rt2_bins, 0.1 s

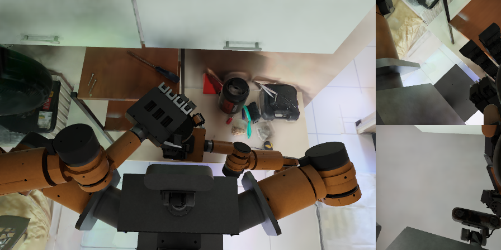R 161 0 688, -9 -17 98, 58 -81 -8, 135, tips -94 -51 165, -169 -195 131, -145 -218 127, -37 -91 43, -19 -109 35. L 144 37 708, -11 11 -99, 99 0 -11, 97, tips -88 56 161, -148 174 138, -118 190 140, -37 91 42, -19 109 35. Camera -149 -13 1515, 36 -1 -93, 3 -100 2

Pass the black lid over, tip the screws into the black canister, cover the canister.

0 128 128 128 126 128 128 91 129 127 127 145 144 140 150 151 143 128 128 128 128 128 128 128 128 128 128 128 128 95 128 128 128 128 128 128 128 128 128 128 128 128 128 128 128
